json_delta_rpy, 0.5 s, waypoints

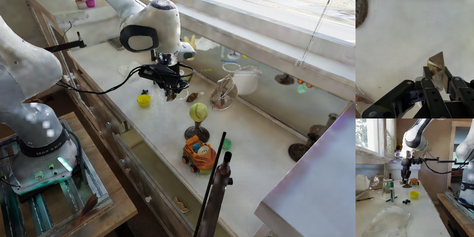R 451 -69 83, 11 7 -99, -46 89 1, 21. Camera 57 -613 587, 45 57 -69, 79 -62 0

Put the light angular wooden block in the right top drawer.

{"arm": {"position": {"x": -114.0, "y": -89.6, "z": 48.7}, "rotation": {"roll": 19.1, "pitch": -2.7, "yaw": -28.8}, "grip": 0.00}}
